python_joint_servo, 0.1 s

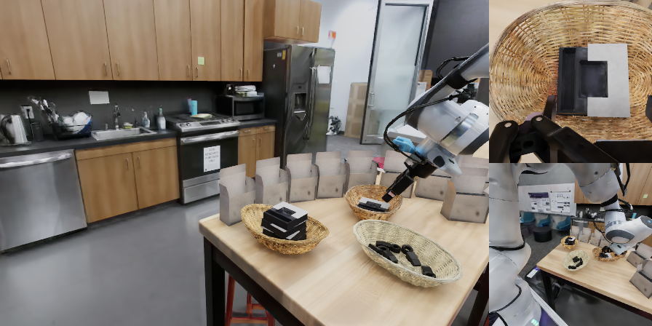R joints -56 13 25 -125 43 143 88, 547 -254 63, 42 30 -85, 46 -89 -9, 88. Camera 77 516 423, 84 -45 -31, -47 -88 1
arm.servo_j([-0.978, 0.226, 0.430, -2.176, 0.746, 2.489, 1.538])
arm.gripper.move(0.088)

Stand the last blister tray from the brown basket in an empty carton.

arm.servo_j([-0.982, 0.244, 0.429, -2.170, 0.781, 2.474, 1.570])
